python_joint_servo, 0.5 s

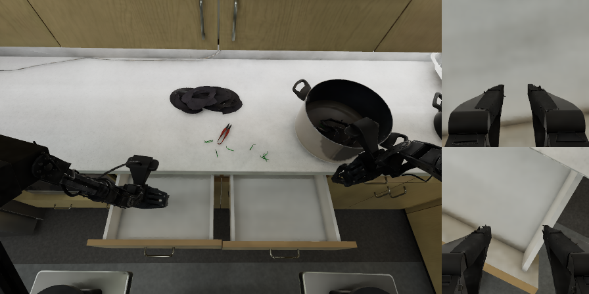R joints -20 13 35 -156 -39 114, 328 -365 151, 15 20 -97, 45 -89 -12, 46. L joints -17 31 52 0 -12 -6, 289 213 31, 28 -9 -96, -14 -99 5, 20. Camera 97 -4 766, 46 -1 -89, 1 -100 1
right.servo_j([-0.343, 0.235, 0.615, -2.727, -0.681, 1.986])
right.gripper.move(0.046)
left.servo_j([-0.289, 0.545, 0.899, -0.003, -0.211, -0.112])
left.gripper.move(0.020)

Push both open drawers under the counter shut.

right.servo_j([-0.380, 0.268, 0.889, -2.216, -0.420, 1.562])
right.gripper.move(0.031)
left.servo_j([-0.147, 0.574, 1.111, -0.008, -0.447, -0.032])
left.gripper.move(0.015)
